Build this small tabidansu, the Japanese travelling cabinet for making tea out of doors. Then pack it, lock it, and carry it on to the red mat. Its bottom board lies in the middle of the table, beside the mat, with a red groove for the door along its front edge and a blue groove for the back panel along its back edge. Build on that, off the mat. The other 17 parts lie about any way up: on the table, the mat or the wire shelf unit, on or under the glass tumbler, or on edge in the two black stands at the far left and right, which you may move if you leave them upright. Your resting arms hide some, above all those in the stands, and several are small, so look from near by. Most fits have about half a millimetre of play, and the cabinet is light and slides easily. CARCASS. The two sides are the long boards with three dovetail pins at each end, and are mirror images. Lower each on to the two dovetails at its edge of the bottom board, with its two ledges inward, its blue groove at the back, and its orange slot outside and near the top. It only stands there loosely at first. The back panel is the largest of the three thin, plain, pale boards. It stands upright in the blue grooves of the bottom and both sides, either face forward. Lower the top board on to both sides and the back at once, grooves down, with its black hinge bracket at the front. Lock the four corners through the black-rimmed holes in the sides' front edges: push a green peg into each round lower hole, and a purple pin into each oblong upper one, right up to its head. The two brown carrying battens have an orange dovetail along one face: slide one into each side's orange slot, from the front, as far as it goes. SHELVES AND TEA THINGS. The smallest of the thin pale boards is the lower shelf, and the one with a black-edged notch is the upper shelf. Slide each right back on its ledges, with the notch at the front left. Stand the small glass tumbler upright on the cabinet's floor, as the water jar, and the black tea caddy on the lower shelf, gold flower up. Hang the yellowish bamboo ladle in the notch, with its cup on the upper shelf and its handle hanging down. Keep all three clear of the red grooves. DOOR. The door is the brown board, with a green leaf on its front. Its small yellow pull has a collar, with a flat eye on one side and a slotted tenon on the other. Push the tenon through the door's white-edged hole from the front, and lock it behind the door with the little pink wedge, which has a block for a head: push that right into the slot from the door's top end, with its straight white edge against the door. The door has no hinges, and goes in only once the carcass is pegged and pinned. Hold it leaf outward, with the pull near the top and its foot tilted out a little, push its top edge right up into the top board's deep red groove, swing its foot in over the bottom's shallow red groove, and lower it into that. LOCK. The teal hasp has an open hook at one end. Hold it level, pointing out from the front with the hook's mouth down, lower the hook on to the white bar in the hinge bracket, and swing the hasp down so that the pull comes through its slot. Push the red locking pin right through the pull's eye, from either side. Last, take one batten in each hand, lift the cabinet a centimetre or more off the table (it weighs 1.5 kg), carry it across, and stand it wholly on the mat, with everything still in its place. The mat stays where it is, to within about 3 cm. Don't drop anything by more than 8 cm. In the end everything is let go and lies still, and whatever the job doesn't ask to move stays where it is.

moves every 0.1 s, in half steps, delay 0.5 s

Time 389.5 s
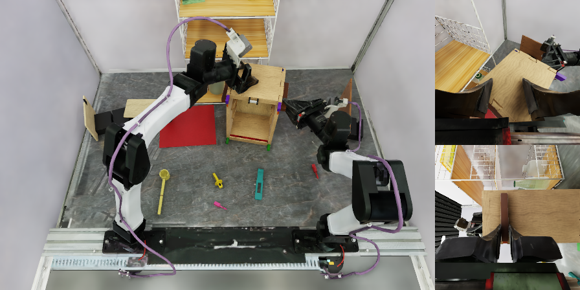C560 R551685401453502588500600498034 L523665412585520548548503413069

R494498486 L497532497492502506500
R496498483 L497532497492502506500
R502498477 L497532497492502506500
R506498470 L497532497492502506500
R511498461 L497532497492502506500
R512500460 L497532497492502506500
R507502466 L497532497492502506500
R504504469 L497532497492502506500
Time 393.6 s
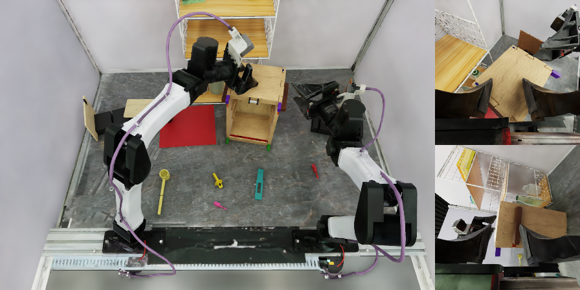C560 R559670404465502594529595508070 L523666410585527546548500412069

R488464546494520444500 L417426532535508483462
R493484534492516455500 L415424534536504484473
R488494525489512458500 L407428540543502482500
R484498521488508460500 L402432543550500483500
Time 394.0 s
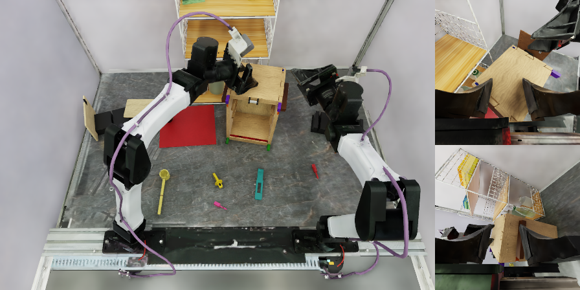C560 R559663411475507597548587507070 L523666410585527545547500412069

R474490520490504461500 L397434545553500483500
R465488517491498459500 L388444547557498487500
R462492512491496459500 L385452547560498490500
R467498510491496462500 L396458540558496493500
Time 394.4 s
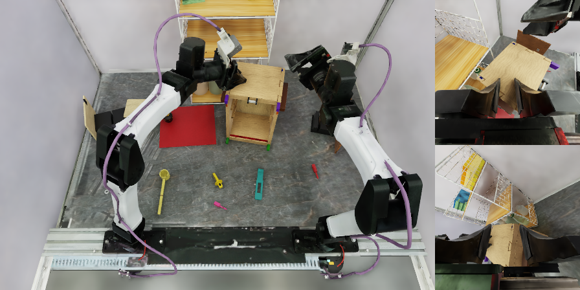C560 R555657416481512598567574504070 L515665410589523541541501409032

R462504506491492462500 L393472538559494497500
R462506503490488461500 L400448530572498495500
R468504503491488465500 L425410523582502493500
R465504500493486464500 L423396519592502494500
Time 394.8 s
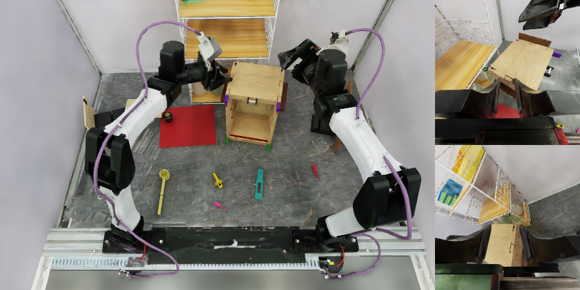C560 R550655417482520596580561503070 L503665412591512539538512408032

R462506498492482461500 L419386515600500497500
R464504497493484466500 L427382512595500497500
R463504496494482465500 L423388511598498502500
R464508492493478464500 L423392508602496506500
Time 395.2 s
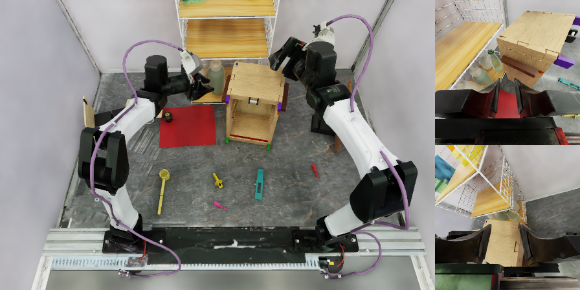C560 R543656417478527594589546507070 L488682414589516542540514410032

R470506494494482471500 L434394505595496505500
R466508493494478468500 L428402505595494508500
R463510488494474468500 L427406504598492511500
R464508489496476472500 L432404503593492511500
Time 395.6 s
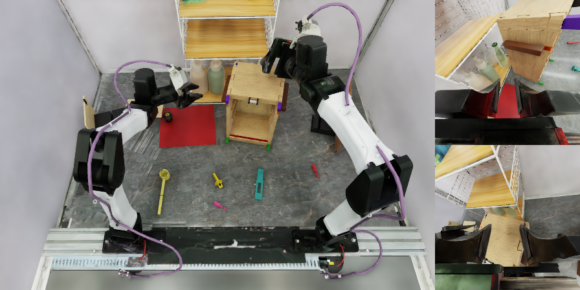C560 R538657416474535590594532514070 L479687414589510544539530413032

R466512490496478475500 L429412501591488515500
R469518493496480475500 L429412501594488518500
R470516497498482479500 L431418499589488518500
R473520497498484485500 L426426498586484521500
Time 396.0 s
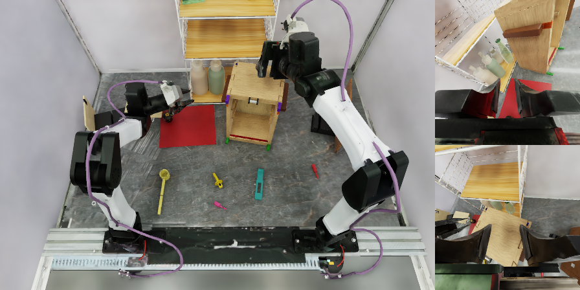C560 R534658414472542586596517523070 L471693411588506546538547420032

R479522497498488487500 L425430499585482526500
R480522498500490492500 L428438496581480527500
R483530498500492494500 L422442500578478530500
R486538495498494496500 L418444504577474532500
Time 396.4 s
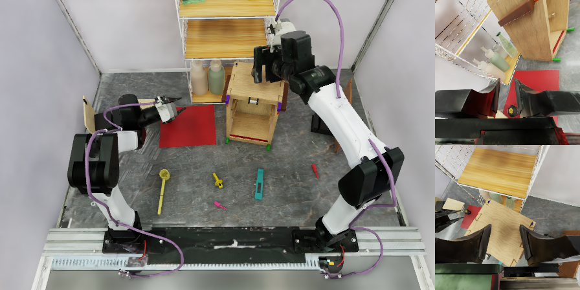C560 R530661412468548582594506533070 L463700407586505551537561430032

R488530495 L420444508572472530500
R491518495 L414450511568468535500
R492524490 L407456516566466538500
R492526490 L413450521561468537500
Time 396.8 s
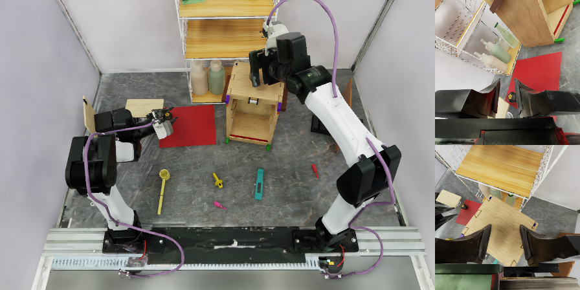C560 R529664411467551580593501538070 L456707402583506556534574442032

R494528489 L405452524559464540500
R494530489493498496500 L399450528556462543500
R494530489493498496500 L411442530553466537500
R494530489493498496500 L402444533549462542500
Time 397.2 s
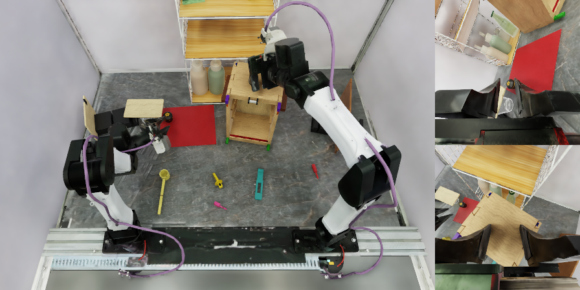C560 R529666411466549581592500538070 L448714398576510564529583453032

R494530489491498495500 L397442536549462544500
R494530489490498496500 L405436536546466539500
R494530489490498496500 L404434537543466539500
R494530489490498496500 L408430538541468538500
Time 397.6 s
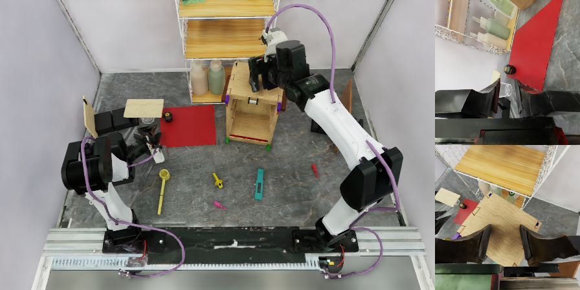C560 R529666411466547581592500538070 L439721395566517573522589460032

R494530489490498496500 L410432537539470535500
R495528490490500496500 L418430537537472531500
R497528489490500496500 L425430535535476527500
R498528490490500496500 L432430533534478525500
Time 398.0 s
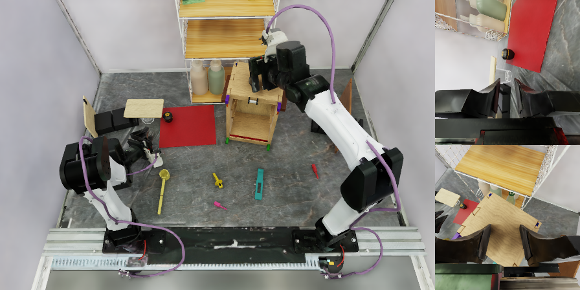C560 R529666411466547582592500538070 L430724395554522581513593465032

R500528492490500496500 L434430534535480524500
R501526493491500498500 L435428533534480522500
R501526493491500498500 L437426534535482521500
R501526493491500498500 L444420535536484519500
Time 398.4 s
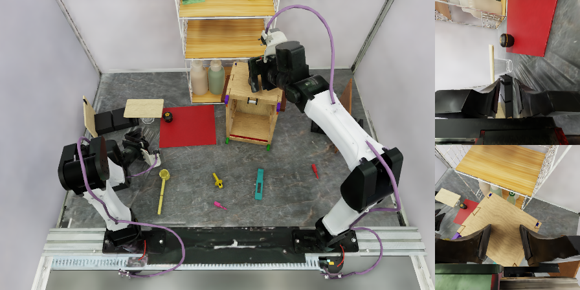C560 R529666411466546582592500539070 L424725395544526586506594468032

R501526493491500498500 L444420535536484519500
R501526493490500496500 L444418535535484521500
R501526493490500496500 L446416535536484519500
R501526493490500496500 L449416535536486517500
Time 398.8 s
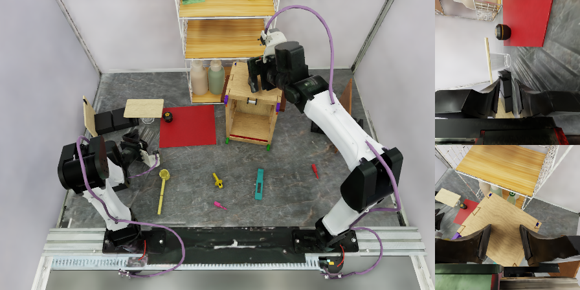C560 R528666411466546582592500539070 L420727395539529587503594467032

R501526493490500496500 L454412536538488515500
R501526493490500496500 L455412535538490515500
R501526493490500496500 L458412535538490515500
R501526493490500496500 L458412535538490515500
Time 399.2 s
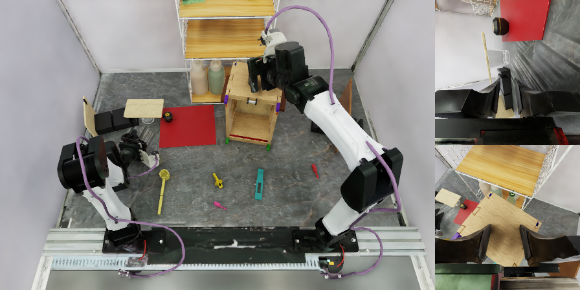C560 R528666411466546582592500539070 L418728395536531588501594466032

R501526493490500496500 L463412534536492514500
R501524493490500496500 L472416534536496514500
R501526493490500496500 L482422529533498511500
R501526493490500496500 L490436520527500509500
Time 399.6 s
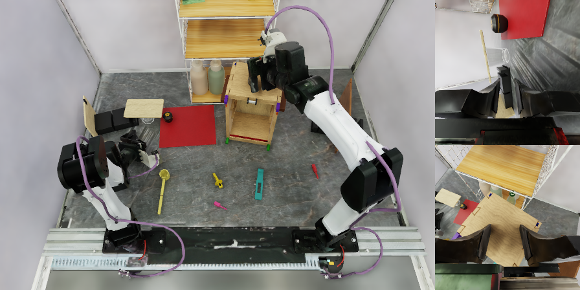C560 R528666411466546582592500539070 L417728395534531589501594466032

R501526493490500496500 L496452513520500508500
R501526493490500496500 L499464507514500505500
R501524493490500496500 L500476506510500504500
R501524493490500496500 L500488503
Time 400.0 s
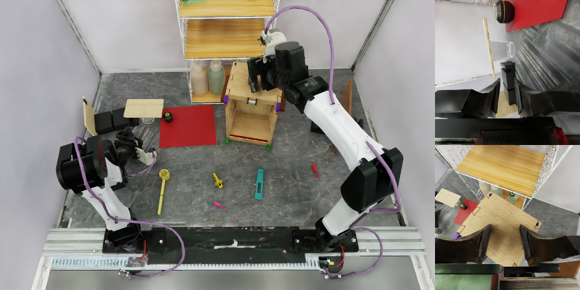C560 R528666411466546582592500538070 L413724398530526592499596473032

R501526493490500496500
R501526493490500496500 L503504500
R501526493490500496500 L503506500
R501526493490500496500 L503508500
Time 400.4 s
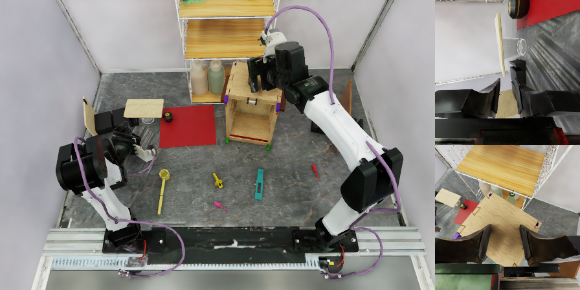C560 R528666411466546582592500538070 L412718400529519594496598481032

R501526493490500496500 L503508500
R501526493490500496500 L501506499
R501526493490500496500 L501506499
R501526493490500496500 L501506499
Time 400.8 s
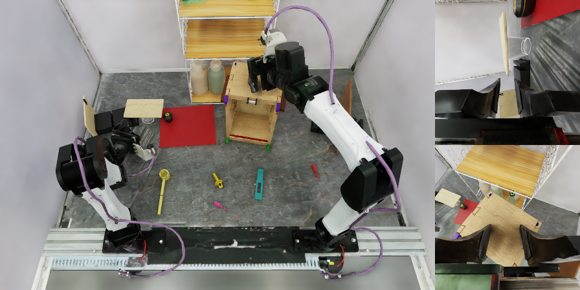C560 R528666411466546582592500538070 L412717400528518594495598483032

R501526493490500496500 L501506499
R501524493490500496500 L501506499
R501526493490500496500 L501506499
R501524493490500496500 L501506499
R501524493490500496500 L500506500
R501526493490500496500 L499506499
R501524493490500496500 L500504500
R501526493490500496500
R501526493490500496500
R501526493490500496500
R501526493490500496500
R501524493490500496500 L502502507
